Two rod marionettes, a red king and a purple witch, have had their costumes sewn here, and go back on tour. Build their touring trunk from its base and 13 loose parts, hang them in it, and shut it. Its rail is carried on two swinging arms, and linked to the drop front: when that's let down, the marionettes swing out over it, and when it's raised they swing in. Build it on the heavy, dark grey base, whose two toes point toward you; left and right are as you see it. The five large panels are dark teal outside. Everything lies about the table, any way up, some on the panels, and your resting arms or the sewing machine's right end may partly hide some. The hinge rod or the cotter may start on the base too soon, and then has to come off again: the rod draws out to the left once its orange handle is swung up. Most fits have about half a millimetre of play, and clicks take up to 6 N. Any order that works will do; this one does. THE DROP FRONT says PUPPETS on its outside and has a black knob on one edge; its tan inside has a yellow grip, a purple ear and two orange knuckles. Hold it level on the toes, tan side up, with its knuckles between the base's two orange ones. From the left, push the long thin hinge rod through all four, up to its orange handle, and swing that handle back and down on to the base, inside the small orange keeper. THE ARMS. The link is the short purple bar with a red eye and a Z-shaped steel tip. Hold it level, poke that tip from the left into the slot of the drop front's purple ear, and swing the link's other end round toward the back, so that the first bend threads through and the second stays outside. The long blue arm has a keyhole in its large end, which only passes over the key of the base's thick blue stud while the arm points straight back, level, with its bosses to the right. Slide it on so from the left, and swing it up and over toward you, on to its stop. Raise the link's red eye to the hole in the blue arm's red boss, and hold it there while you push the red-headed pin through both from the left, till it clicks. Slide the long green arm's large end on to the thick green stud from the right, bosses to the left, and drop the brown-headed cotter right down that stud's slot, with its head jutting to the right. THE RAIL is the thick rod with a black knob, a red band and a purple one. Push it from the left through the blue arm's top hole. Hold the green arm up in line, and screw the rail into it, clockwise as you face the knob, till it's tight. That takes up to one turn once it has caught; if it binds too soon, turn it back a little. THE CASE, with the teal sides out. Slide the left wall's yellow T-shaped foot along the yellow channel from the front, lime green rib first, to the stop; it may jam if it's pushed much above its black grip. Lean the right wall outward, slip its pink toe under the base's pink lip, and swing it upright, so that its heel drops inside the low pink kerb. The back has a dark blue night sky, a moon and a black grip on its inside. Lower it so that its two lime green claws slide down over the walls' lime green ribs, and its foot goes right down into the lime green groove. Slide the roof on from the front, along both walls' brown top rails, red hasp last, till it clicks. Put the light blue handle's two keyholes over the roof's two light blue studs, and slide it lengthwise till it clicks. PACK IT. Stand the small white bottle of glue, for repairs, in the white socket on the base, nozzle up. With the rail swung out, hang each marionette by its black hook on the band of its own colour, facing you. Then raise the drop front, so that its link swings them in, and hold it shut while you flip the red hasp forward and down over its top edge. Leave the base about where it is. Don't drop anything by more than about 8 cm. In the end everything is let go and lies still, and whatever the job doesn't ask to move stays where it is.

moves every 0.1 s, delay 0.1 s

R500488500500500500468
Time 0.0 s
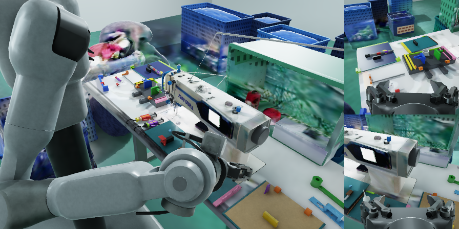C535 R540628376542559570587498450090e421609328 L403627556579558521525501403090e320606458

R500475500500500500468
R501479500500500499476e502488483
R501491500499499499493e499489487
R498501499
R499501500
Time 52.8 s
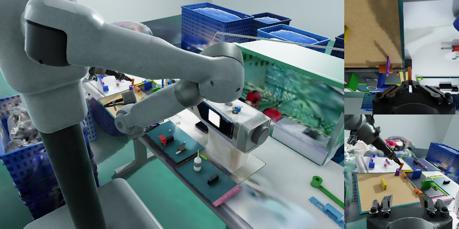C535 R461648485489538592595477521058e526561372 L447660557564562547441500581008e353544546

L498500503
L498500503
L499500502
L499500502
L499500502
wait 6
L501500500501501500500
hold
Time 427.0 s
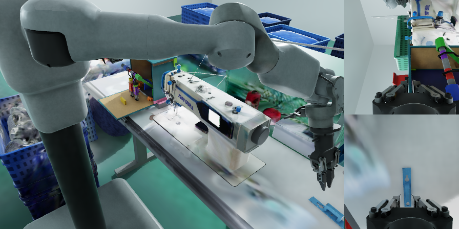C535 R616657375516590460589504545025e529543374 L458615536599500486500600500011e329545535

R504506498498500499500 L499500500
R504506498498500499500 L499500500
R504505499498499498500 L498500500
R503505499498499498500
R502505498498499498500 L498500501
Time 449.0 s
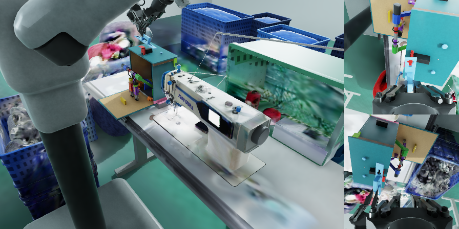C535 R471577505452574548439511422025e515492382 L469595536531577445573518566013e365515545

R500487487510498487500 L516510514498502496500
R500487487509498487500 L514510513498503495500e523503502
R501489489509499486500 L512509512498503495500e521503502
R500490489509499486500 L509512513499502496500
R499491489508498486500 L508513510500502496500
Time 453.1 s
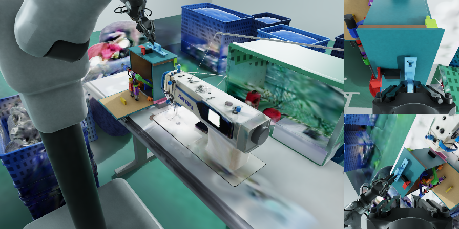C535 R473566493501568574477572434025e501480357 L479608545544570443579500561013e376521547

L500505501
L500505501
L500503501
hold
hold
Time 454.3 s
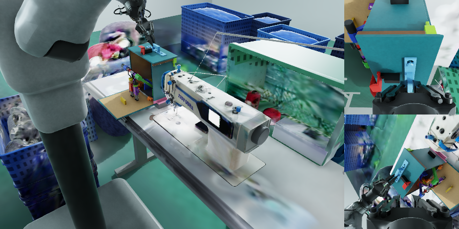C535 R473566493501568574477572434025e501480357 L478610548544569443579499561013e376522547

L495500506
L496500503
L497500503
L497500503
L497501503
L498501501
L500500499
L502500497
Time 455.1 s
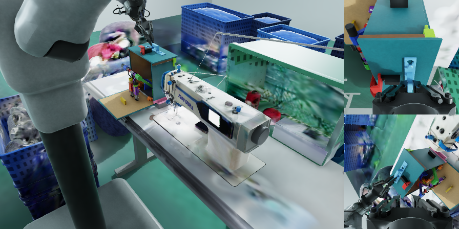C535 R473566493501568574477572434025e501480357 L477610549544570443580499560013e376522547

L502500496e504494499
L502500497e504494499
L501500498
L501500498
L501500498
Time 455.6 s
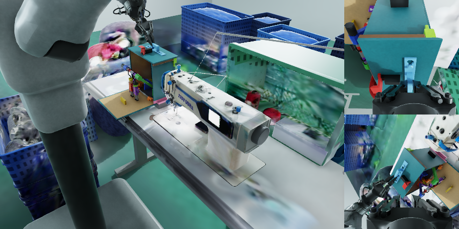C535 R473566493501568574477572434025e501480357 L477610548544570444579499561013e377521547

L501500498
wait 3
L500500499500500500514
L500500499500500500509
L500500500500500500507
hold
hold
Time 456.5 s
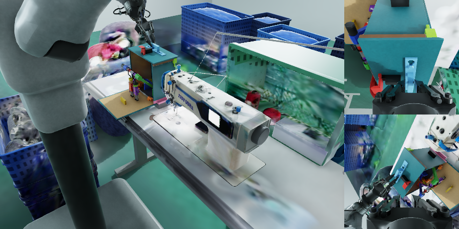C535 R473566493501568574477572434025e501480357 L477610548544570444580499561022e377521547

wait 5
R494513502498504503506 L498497502
R489527504495508507506 L497494504
R485535504494507507500 L496493505
R483536502494505506500e498491538 L495494506
R483537499493505506500e495490537 L495494506
R486536497493505505500 L496493506
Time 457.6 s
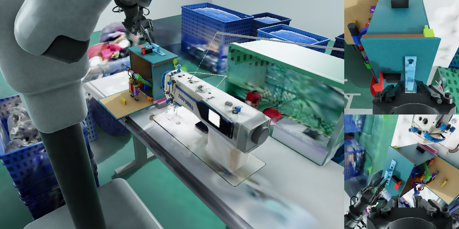C535 R467578495502573569462564433031e503478370 L476608550544570444580499560022e376520547

R486536496494504504500 L496493507
R485536496494503505500e497498534 L495493507
R486533495495502504500e494496531 L495494506
R489534494495503503500 L496493505e500493498
R488536493495503503500 L496493504e500492498
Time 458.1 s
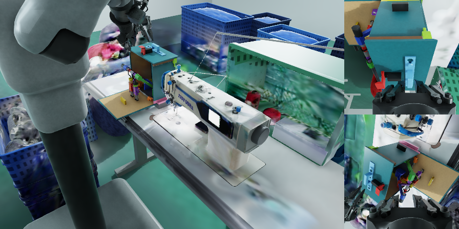C535 R462593494500578563453556431031e501477385 L474605552544570444580499560022e375520547

R488532493496502503500 L496495503
R489533492496502503500 L496497497501500501500
R489536491496503503500 L496498493
R490530492496502503500 L497498492501499501500
R490530491497502503500 L496499492
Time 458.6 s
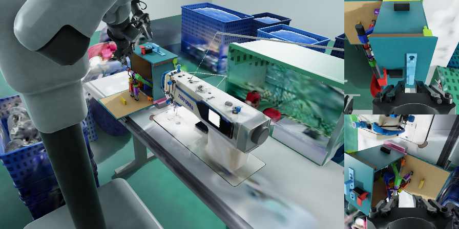C535 R457609492500581558446549431031e504484400 L473602552544571445579499561022e373516546

R491533492498503503500 L496498490502500501500
R493527491497502502500 L497500493
R492528490497502502500 L498499492501500500500
R494532492499504502500e516536518 L497500492502499500500
R492538488498504503500e520545519 L497499490502499501500
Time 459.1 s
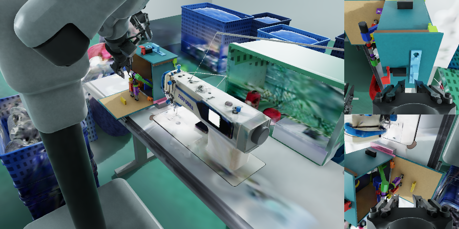C535 R454620490500582557442546433031e507491409 L472602549543573447579498561022e370514545

R491538487498504503500 L497498489502499501500e493490496
R495534489499505503500 L497499490502499500500
R494534489499504503500e514543510 L497501490503500501500
R496531489499504502500e515546505 L498502490503500501500
R496530489499505503500 L498501490503499500500
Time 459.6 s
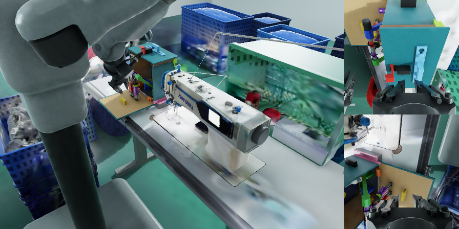C535 R451638486501583556435543437031e514512417 L471601544543576452578495562022e366510543

R497528489500504503500 L498501491503499500500
R498526490500504502500 L497502491502499500500
R498524490500504502500e510539493 L498502492503499500500
R497523491500503503500e511540489 L497502493503499501500
R498521490500503503500 L498501493503499501500
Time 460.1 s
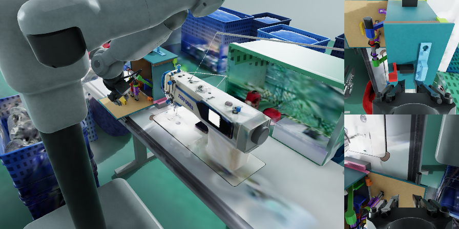C535 R450649482502582557431542442031e518528418 L471602542544579457577491564022e362509542

R500519492500503502500 L498502494503499500500
R500517492500502502500e506524489 L497502494503499500500
R501515493500502502500e507524486 L497502494502499501500
R502511494 L498501496
R501509496500501502500 L498502497502499500500
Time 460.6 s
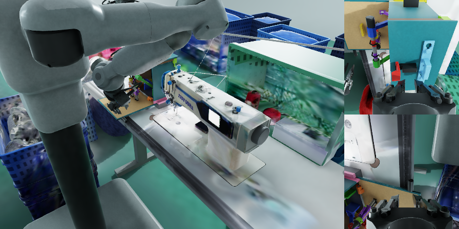C535 R449657479500581558427540445031e521541414 L471602539544581463576488564022e360507541

R501508497 L498502498
R502508495500501501500 L498501496501500501500
R500506496e504511489 L498501498502499501500
R501506496500500502500e504510488 L498501498502499501500
R501506497 L498501496502500501500
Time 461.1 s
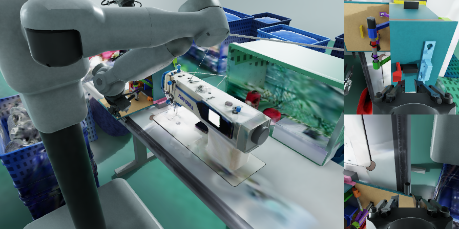C535 R449661478498581559425538445031e522545411 L470603538544583466575487565022e358506540

R503506498500500502500 L498501498502500502500
R501506497500499503500 L498501497503499502500
R503504497 L498501498
R504502498 L498501497
R502500500
